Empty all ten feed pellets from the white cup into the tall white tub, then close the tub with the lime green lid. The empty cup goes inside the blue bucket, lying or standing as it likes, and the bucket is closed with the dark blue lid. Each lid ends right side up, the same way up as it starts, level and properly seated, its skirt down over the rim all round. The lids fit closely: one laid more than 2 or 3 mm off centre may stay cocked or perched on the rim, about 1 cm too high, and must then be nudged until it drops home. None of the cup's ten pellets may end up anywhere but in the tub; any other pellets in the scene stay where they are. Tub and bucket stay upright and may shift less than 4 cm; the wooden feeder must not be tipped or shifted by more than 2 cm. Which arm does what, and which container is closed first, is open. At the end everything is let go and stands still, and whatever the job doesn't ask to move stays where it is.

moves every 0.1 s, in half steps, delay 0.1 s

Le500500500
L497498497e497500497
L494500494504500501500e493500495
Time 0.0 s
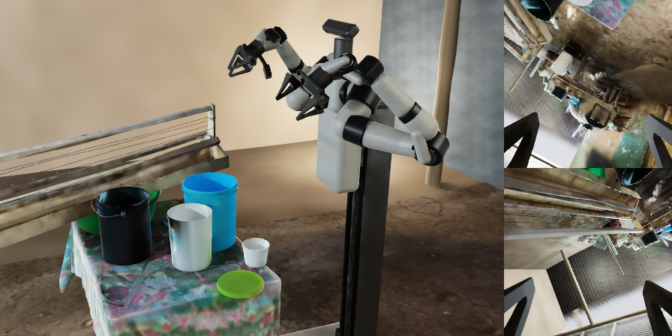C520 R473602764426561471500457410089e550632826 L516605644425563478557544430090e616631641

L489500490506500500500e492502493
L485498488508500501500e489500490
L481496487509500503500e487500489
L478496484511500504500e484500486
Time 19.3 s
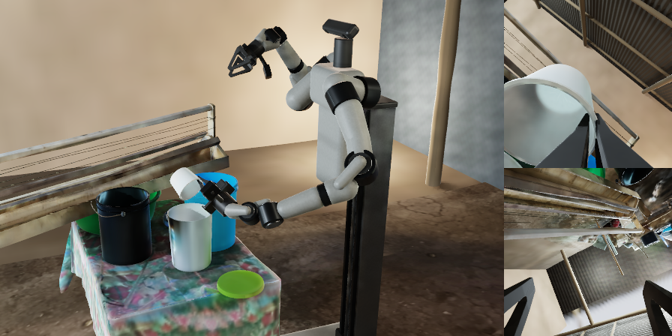C520 R473602764426561471500457410089e550632826 L452659659432456559569434530005e568642632

hold
L503498516485506495497
L504496529472512490497
L506496532463516485497
L505498527461516484497
L506500530461516484497
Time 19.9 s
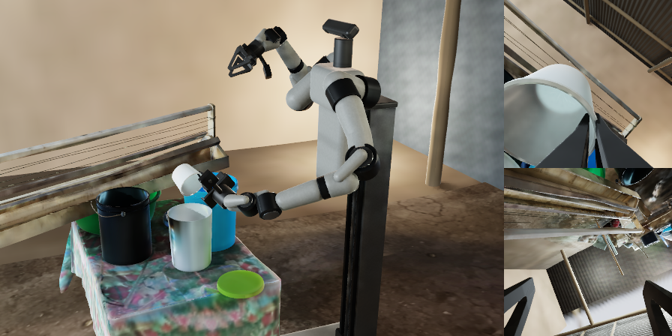C520 R473602764426561471500457410089e550632826 L453658665436470570568436536005e568636629

L506502532462516482497
L506502530462514482497
L506500530459514483497
L507500528459514483497
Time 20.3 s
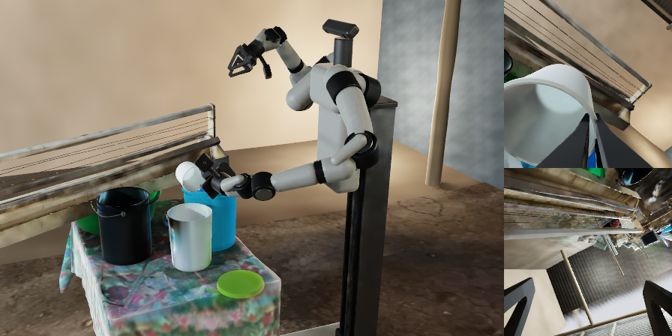C520 R473602764426561471500457410089e550632826 L454657672443496582566439544005e566626626

L507500528460516486497
L508500526460516486497
L505502527461514484497
L504498529460514486497
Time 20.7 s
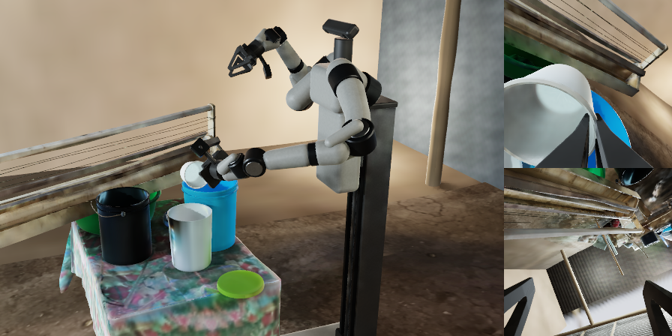C520 R473602764426561471500457410089e550632826 L456657678453524585565445552005e562617625

L505494534462516487497
L505494534462516487497
L503496533462514488497
L503496533462514488497
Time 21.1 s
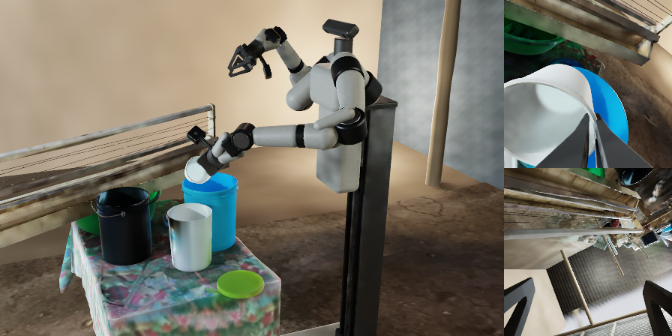C520 R473602764426561471500457410089e550632826 L457656685466549580566452557005e555610626

L506496532460516486497
L504496529460516486497
L499496525460514488497
L501500526460514488497
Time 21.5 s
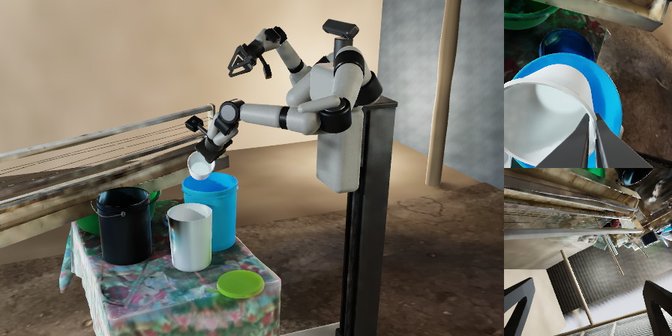C520 R473602764426561471500457410089e550632826 L459655692481571568569460560005e545603631

L503500529462516488497
L502498530462516488497
L504498531462516487497
L503524527468514489497
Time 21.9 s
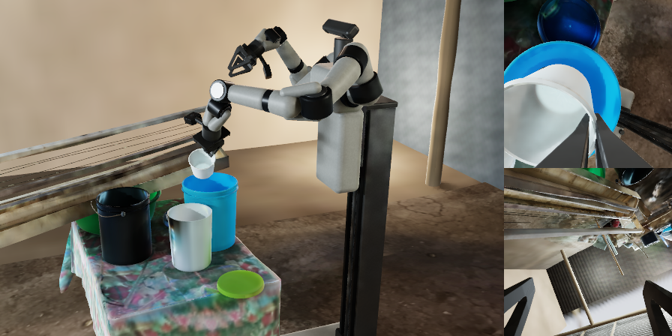C520 R473602764426561471500457410089e550632826 L460656698495587549572469562005e534597639

L501550520473510492497
L505574504485504495497
L504580495492500497497e490524511
L500584489e494528506
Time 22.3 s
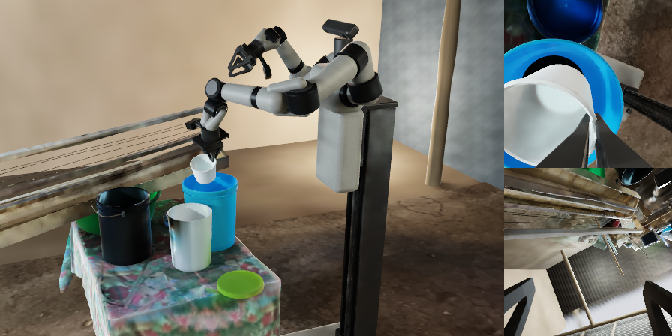C520 R473602764426561471500457410089e550632826 L461665703502593537575474560005e527597647

L498560487
L499556497
L496568494
L499580491
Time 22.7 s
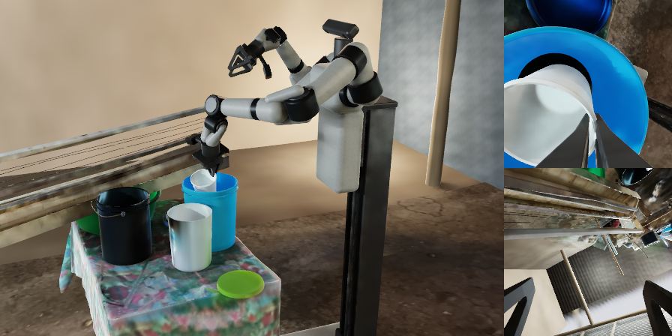C520 R473602764426561471500457410089e550632826 L460677703502593537575474561005e526602647

L503566491
L499552491
L496546492
L496542492
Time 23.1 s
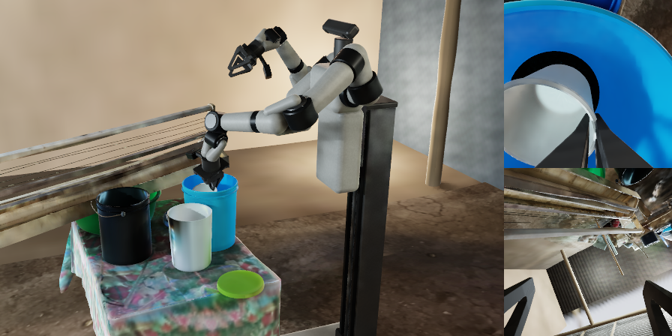C520 R473602764426561471500457410089e550632826 L460688702502593537574474561005e526608649

L503540492
L499532491
L499528491
L499526491
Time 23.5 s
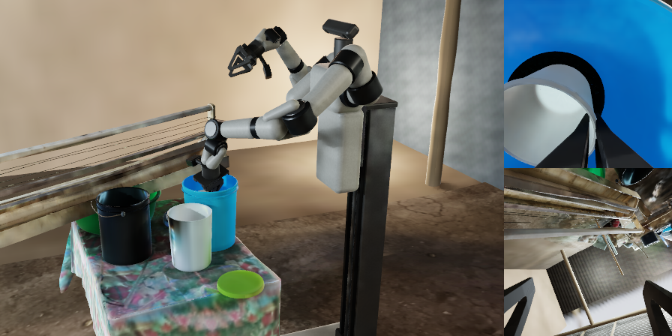C520 R473602764426561471500457410089e550632826 L460694703503593537574473561005e525611650

L501524492
L499522491
L500522489
L500520489
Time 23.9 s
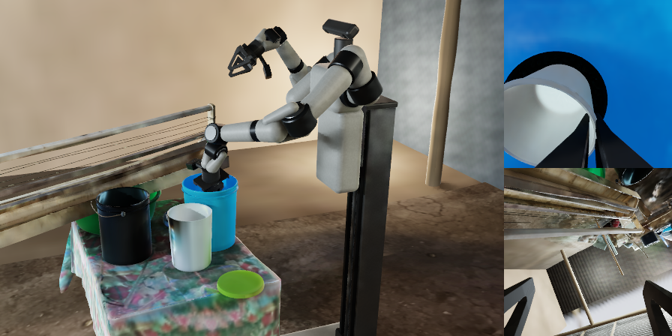C520 R473602764426561471500457410089e550632826 L460697703502593537574473561005e525613650

L501514492
L501510492
L499508491
L499508491
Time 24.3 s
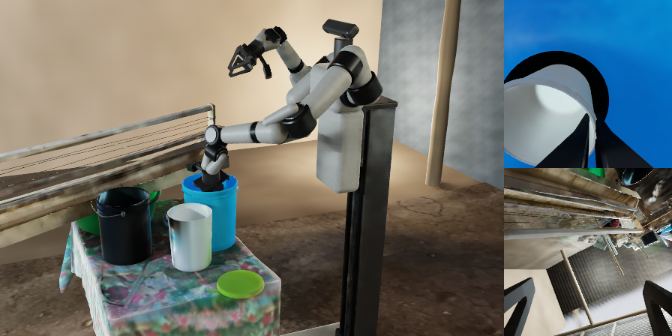C520 R473602764426561471500457410089e550632826 L460698703503593537574473561005e525614650

L499508491
L500508489
L499506491
L499502496
hold
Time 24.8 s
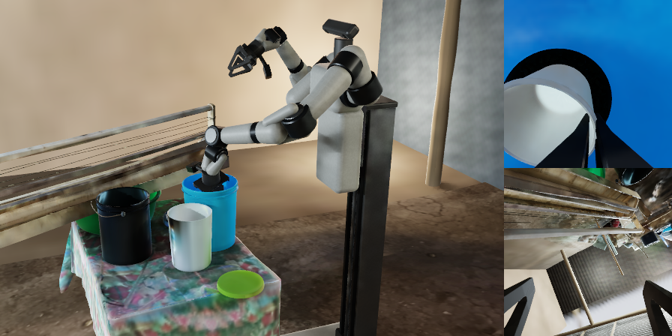C520 R473602764426561471500457410089e550632826 L460699702502593536574475562005e525614651

hold
hold
L500498500500500500517
L500496500500500500517
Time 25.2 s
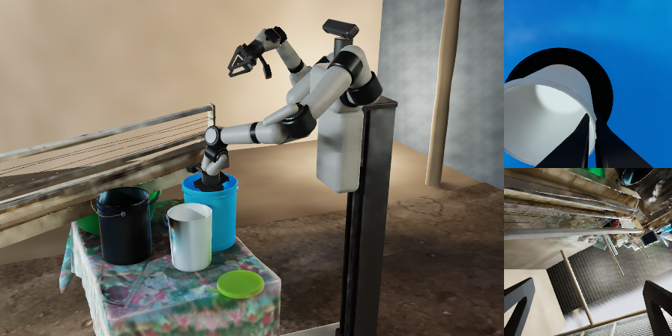C520 R473602764426561471500457410089e550632826 L460699702502593536574475562006e525613650

L501454498500500500513
L501414498
L495382496
L491376490
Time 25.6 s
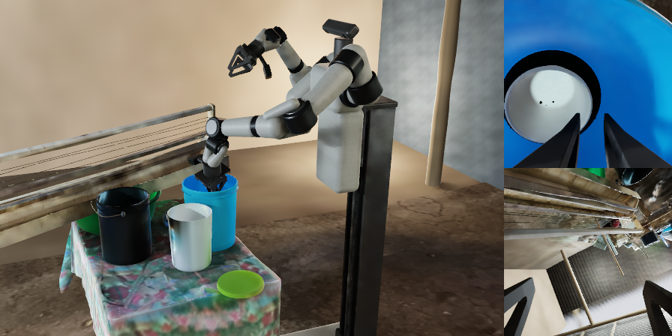C520 R473602764426561471500457410089e550632826 L461689703503593536575474561020e526609649

L509410469506490500500
L526442452515482499500
L529472438511478498500
L530488434512476496500
